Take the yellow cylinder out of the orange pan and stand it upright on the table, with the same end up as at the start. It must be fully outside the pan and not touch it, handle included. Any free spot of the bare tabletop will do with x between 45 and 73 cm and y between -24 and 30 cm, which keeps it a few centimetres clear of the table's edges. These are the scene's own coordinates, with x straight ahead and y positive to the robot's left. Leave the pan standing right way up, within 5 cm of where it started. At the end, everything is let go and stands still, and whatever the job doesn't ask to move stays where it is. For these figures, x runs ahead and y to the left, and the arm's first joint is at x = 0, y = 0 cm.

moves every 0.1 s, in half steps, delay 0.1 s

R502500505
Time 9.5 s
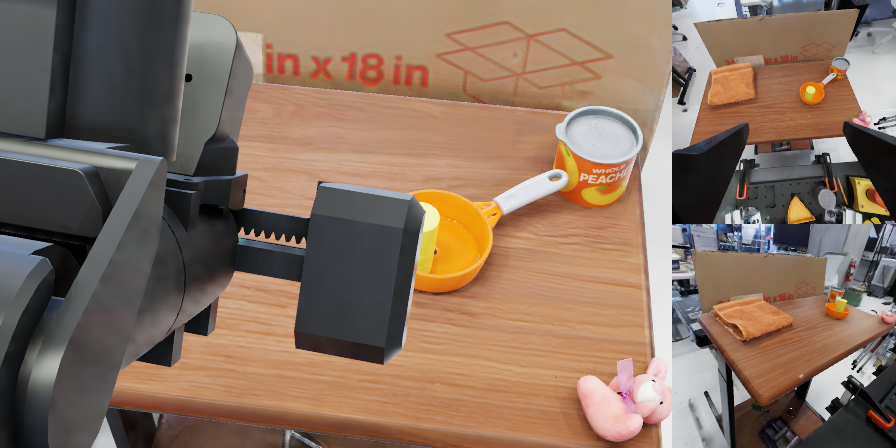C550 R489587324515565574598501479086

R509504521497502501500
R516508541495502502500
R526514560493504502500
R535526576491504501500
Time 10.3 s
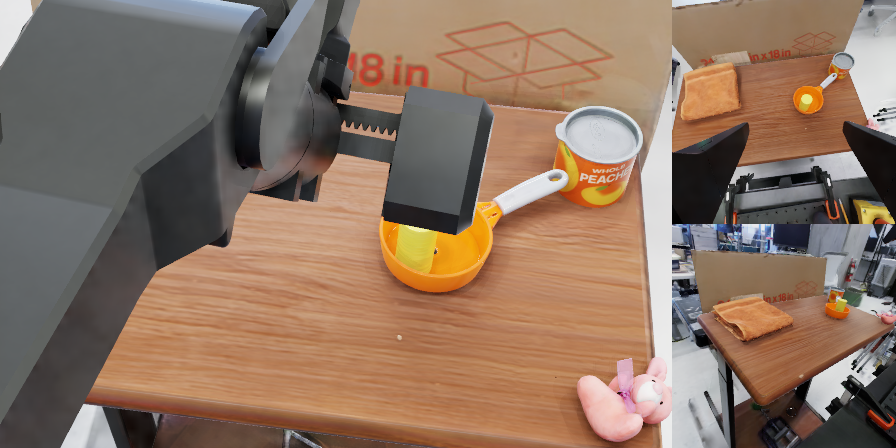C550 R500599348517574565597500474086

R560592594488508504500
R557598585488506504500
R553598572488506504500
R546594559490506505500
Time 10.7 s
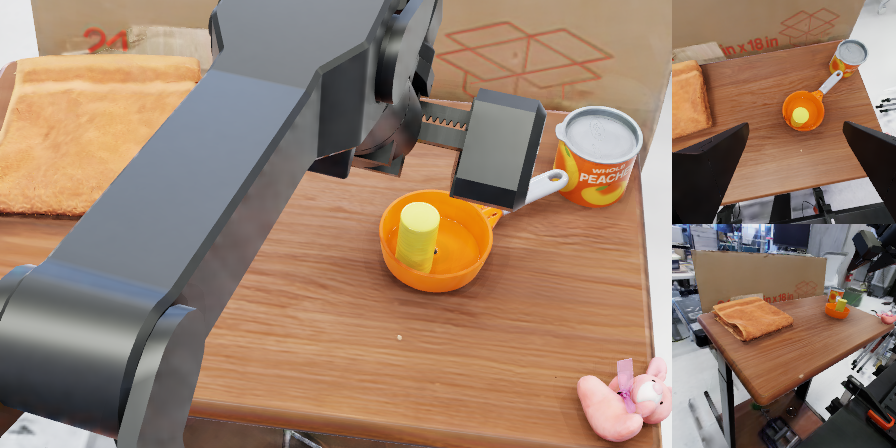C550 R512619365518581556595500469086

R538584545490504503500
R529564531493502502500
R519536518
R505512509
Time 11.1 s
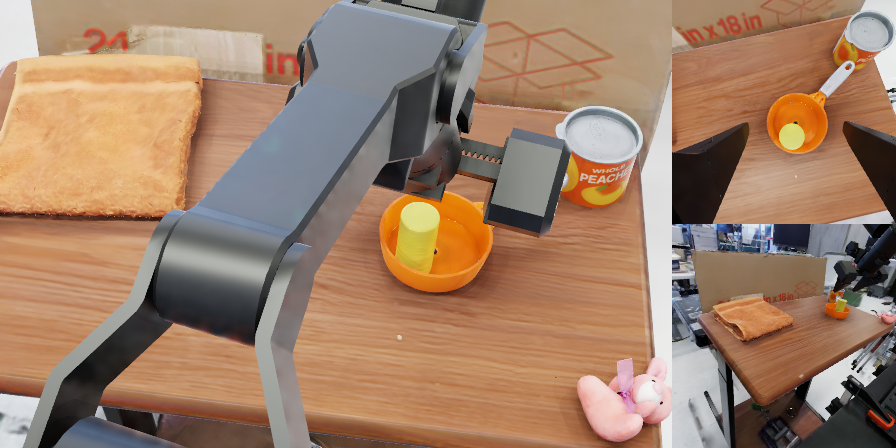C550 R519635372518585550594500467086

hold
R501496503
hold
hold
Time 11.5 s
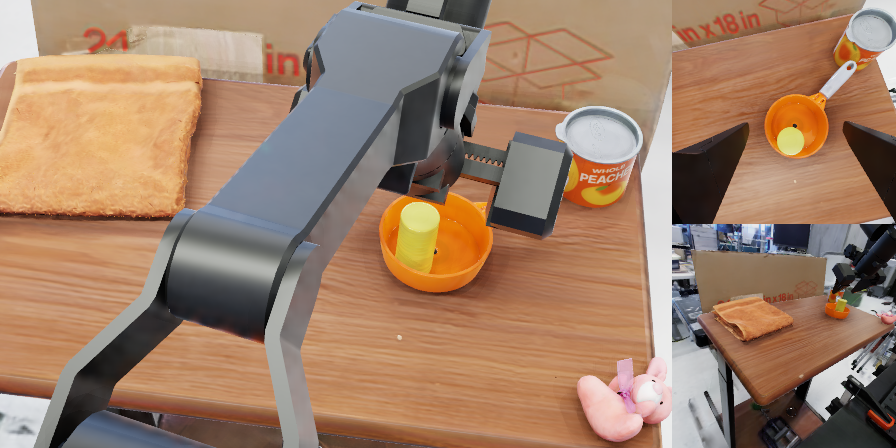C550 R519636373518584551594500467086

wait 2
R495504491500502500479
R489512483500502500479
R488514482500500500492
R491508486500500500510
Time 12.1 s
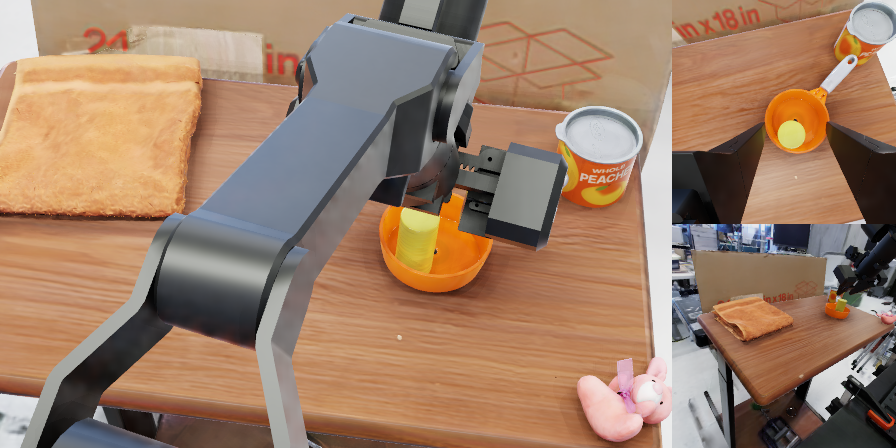C550 R518637371518584551594500467061

R494512493
R497516501
R501516503
R501516503
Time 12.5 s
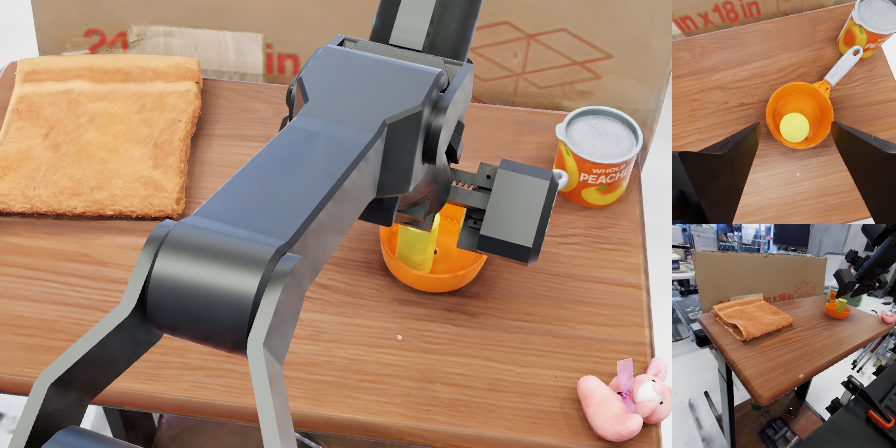C550 R517639370518584551594500467064

R499516502
R499512502
R502510501
R502510501
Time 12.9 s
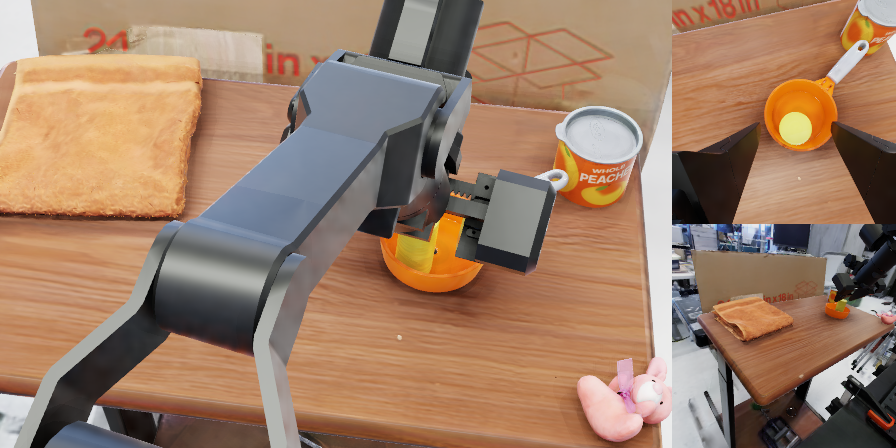C550 R517642370518584551594500467064

R499510502
R499510502
R499510502
R501508503
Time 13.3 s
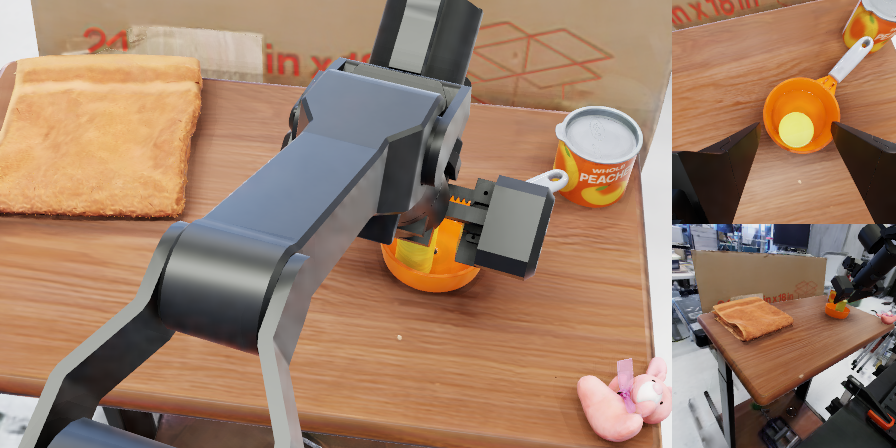C550 R517643371518584551594500467064

R501508503
R501510503
R501510503
R502510501
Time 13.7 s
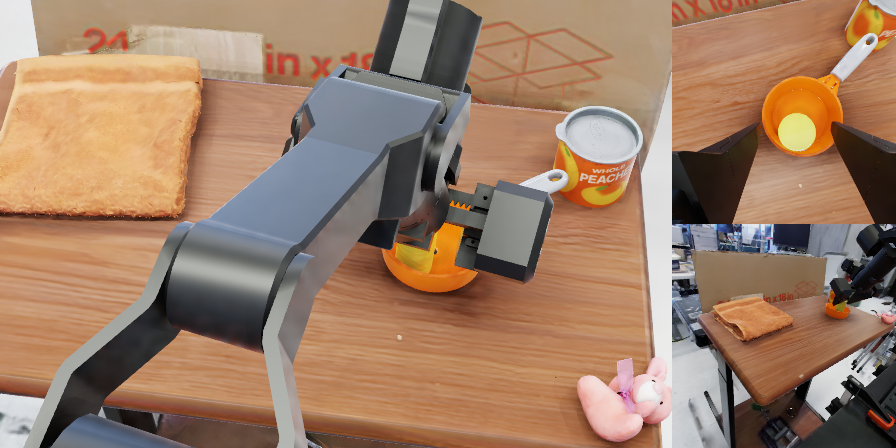C550 R517645371518584551594500467064

R502510501
R499508502
R500506500
hold
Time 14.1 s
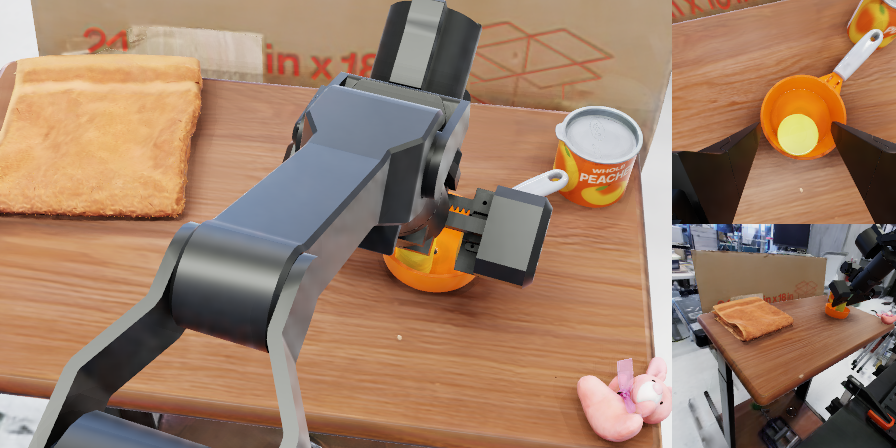C550 R518647371518584551594500467064

hold
hold
hold
R500500500500500500460
R500498500502500501460
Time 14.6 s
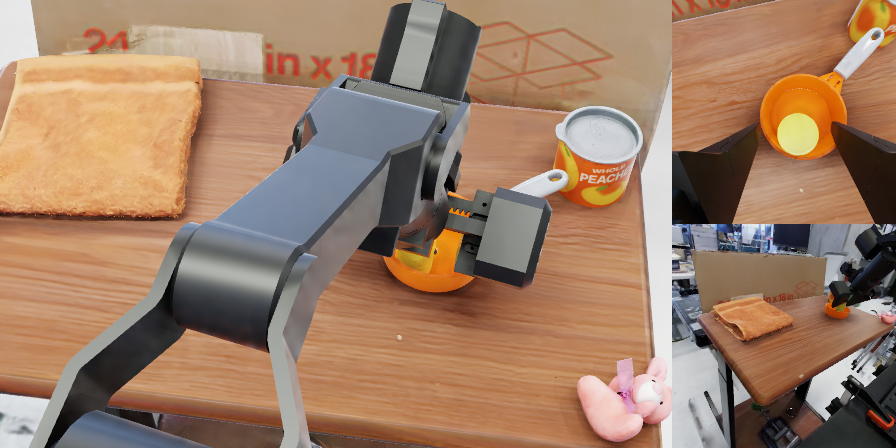C550 R518647371518584551594500467057

R500500500500500500460
R497500501500500500471
R499500502500500500476
R500500500500500500476
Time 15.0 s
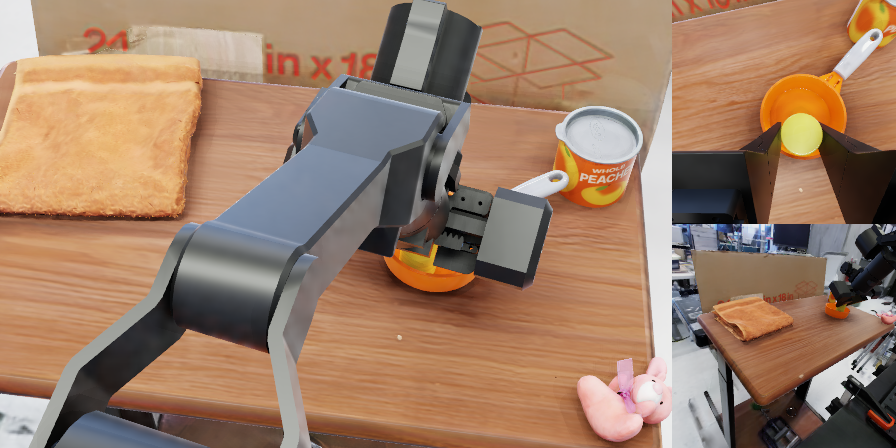C550 R518647371518584551594500467025

R500500500500500500476
R497466501
R496434500
R473418502501494498490
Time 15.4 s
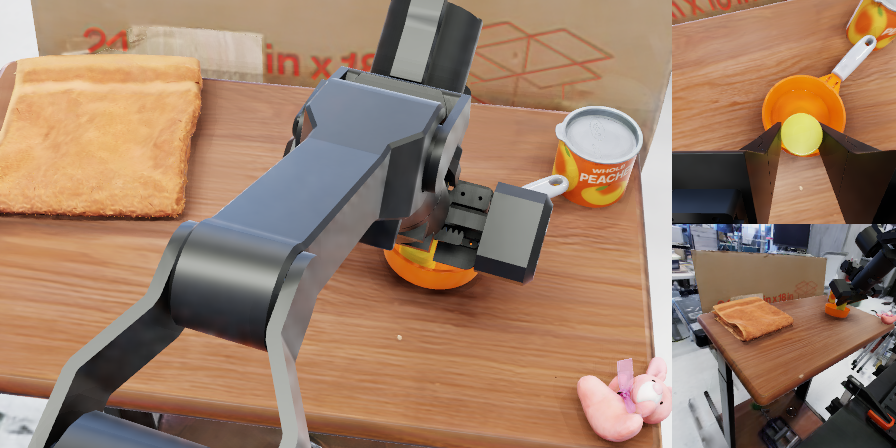C550 R517644371518585550594500467025

R451422504503488499490
R463458502500492500490
R488486502
R502500501
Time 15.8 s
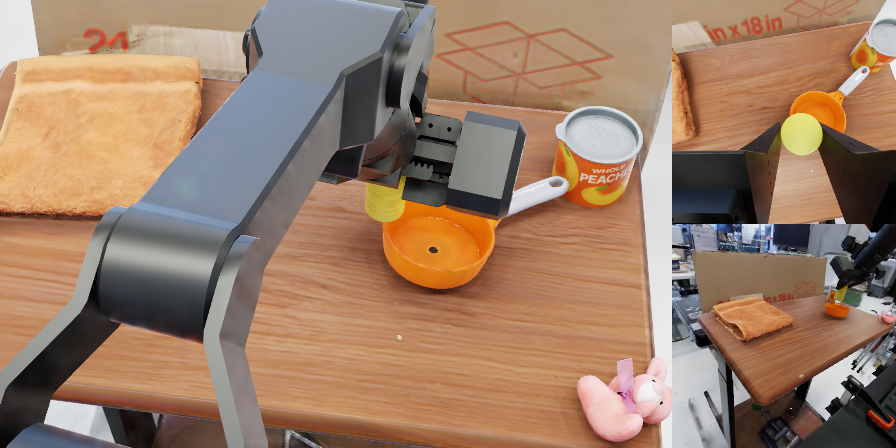C550 R511631373515584552596500472025

hold
hold
hold
R479518505500494500490
R431562512500484500490
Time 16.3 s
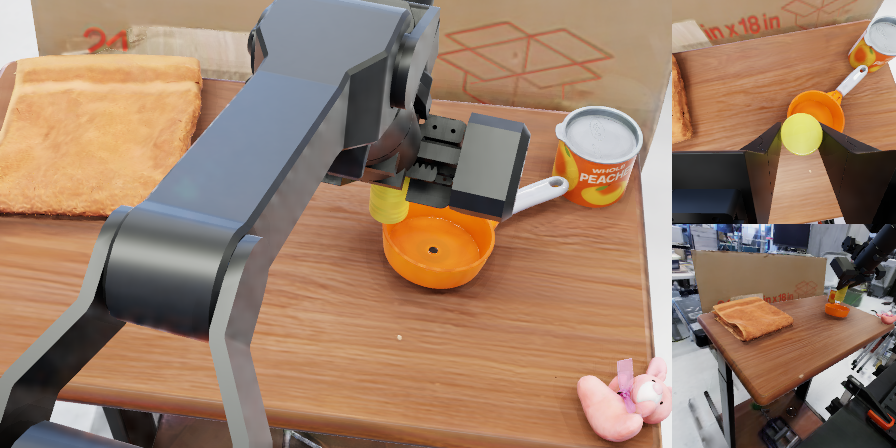C550 R511632373515584552596500471025

R391598511500478500490
R402586503500482500490
R456542498500492500490
R494508500
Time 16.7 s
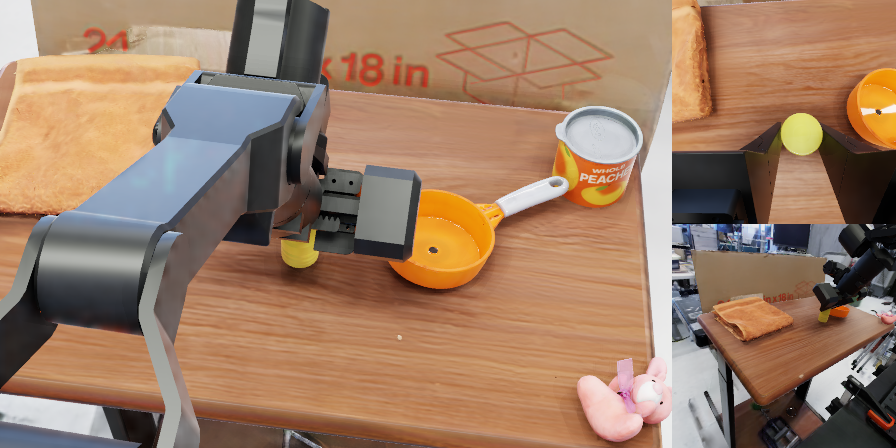C550 R494647374509584553599500484025

R504498501
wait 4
R500504500
R500508500
R500508500
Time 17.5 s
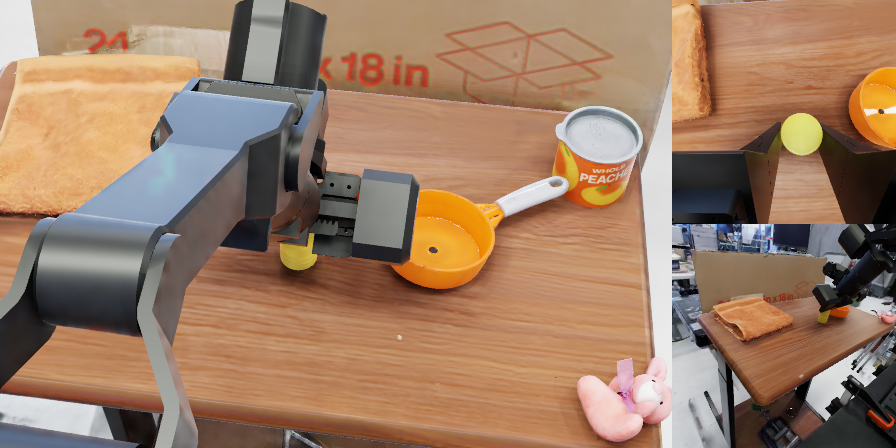C550 R494647374509584554599500483025

R501508498
R501508498
R501510498
R500510500
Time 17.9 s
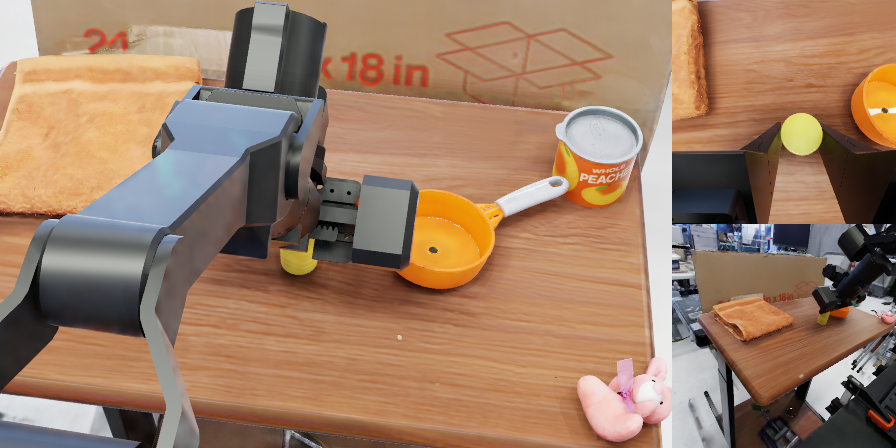C550 R494649374509584554599500483025

R500500500
R500500500
hold
hold
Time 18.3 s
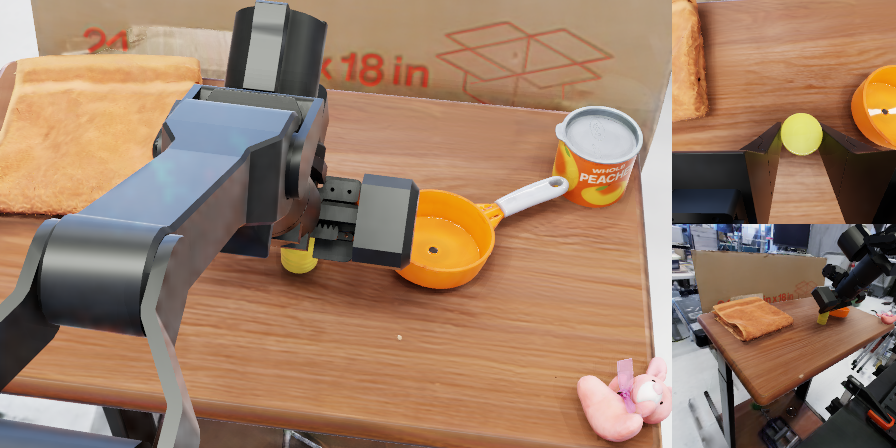C550 R494649374509584554599500483025

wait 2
R500502500500500500540
R500500500502500501540
R501502498500500500540
R500498500500500500537
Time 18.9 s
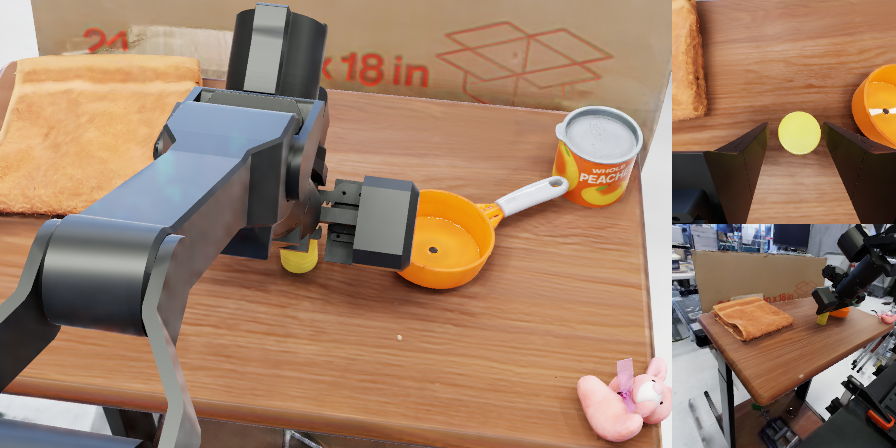C550 R494649374509584554599500483059

R500474496503500499518
R498454488502500501510
R496430473
R493418463
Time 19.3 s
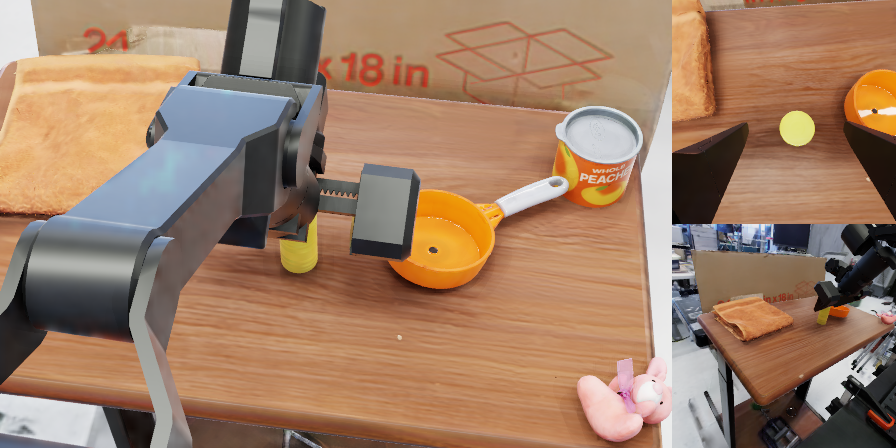C550 R493641372509584554599500483086

R493432463
R493452467
R497478480
R498494493
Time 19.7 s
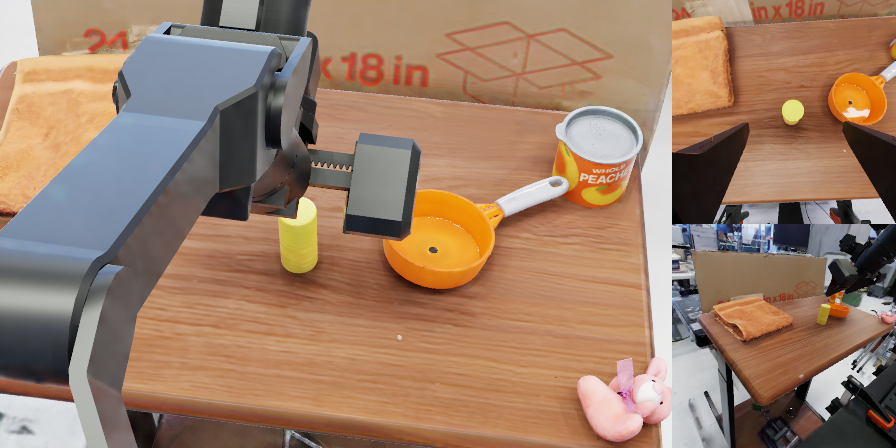C550 R493631366509583554599500483086

hold
hold
hold
hold
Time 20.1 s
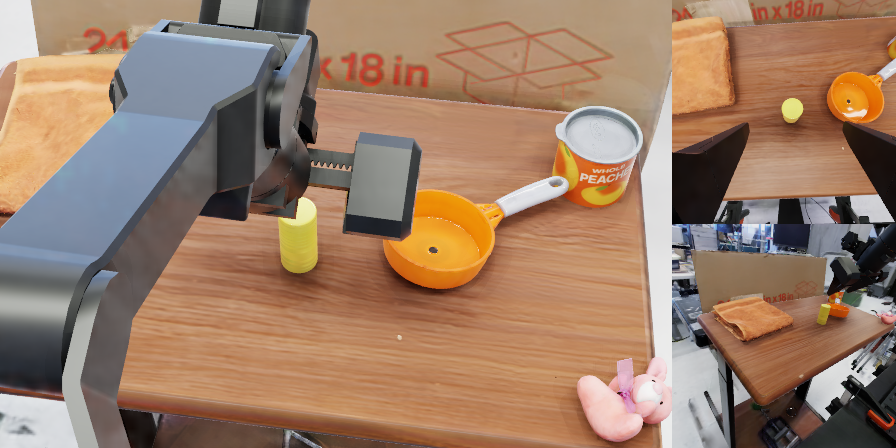C550 R493630366509583554599500483086

hold
hold
hold
hold
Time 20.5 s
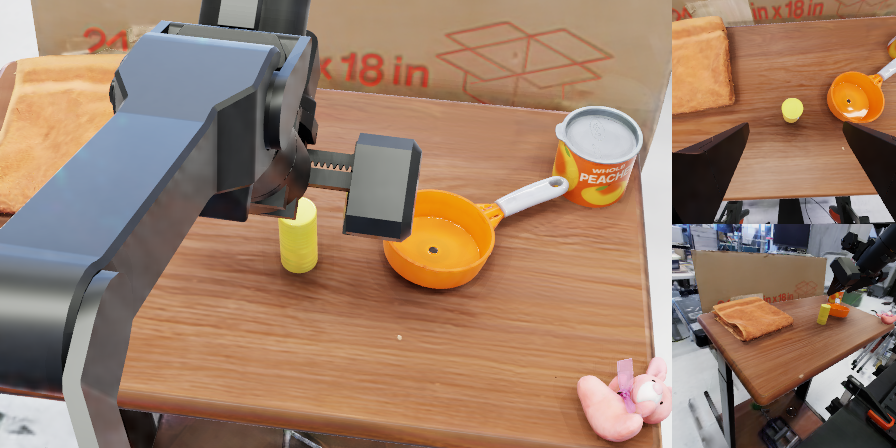C550 R493630366509583554599500483086

hold
hold
hold
hold
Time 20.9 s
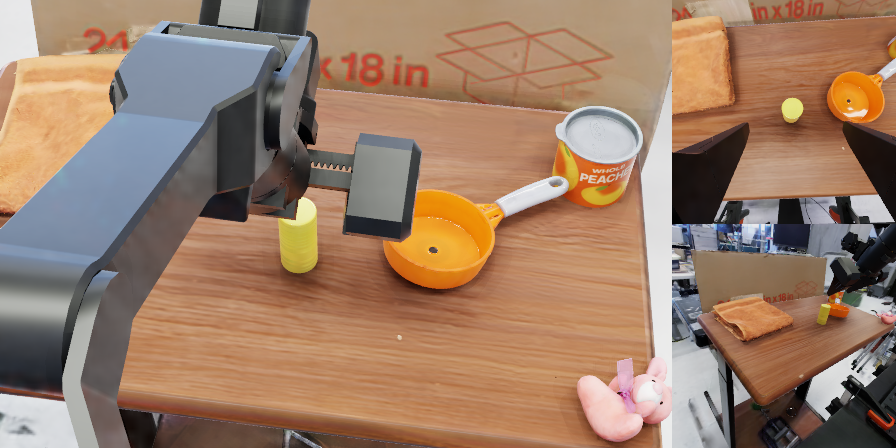C550 R493630366509583554599500483086

done
